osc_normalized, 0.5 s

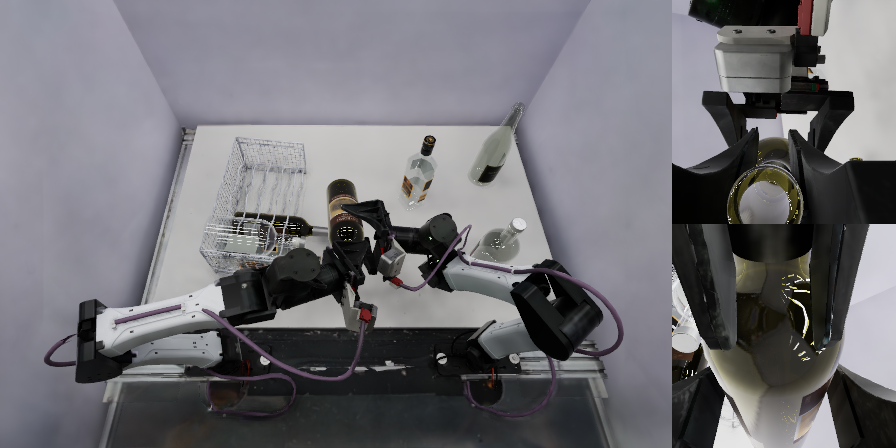R 237 22 264, 1 99 17, 37 -16 92, 75. L 155 -12 294, 40 -87 -28, -38 12 -92, 27. Camera -158 46 961, 49 -1 -87, -1 -100 0

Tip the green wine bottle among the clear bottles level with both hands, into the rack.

[0.033, 0.049, 0.078, -0.006, -0.378, 0.050, 0.06, 0.004, 0.039, -0.056, 0.007, -0.388, 0.034, 1.00]
